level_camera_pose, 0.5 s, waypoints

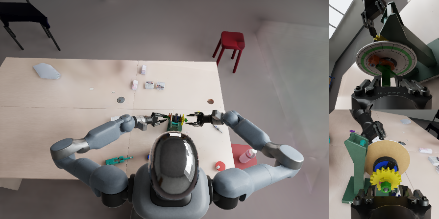R 163 1124 605, -81 53 26, 19 -17 97, 50. L 23 1132 623, 79 47 40, -12 75 -64, 30. Camera 1247, 1 85 52, 100 -1 0
R541781401419553526519483597050 L506783406579547540488575436030

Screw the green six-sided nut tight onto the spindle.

R539782400418545535518462591007 L506782407576562522484550415031
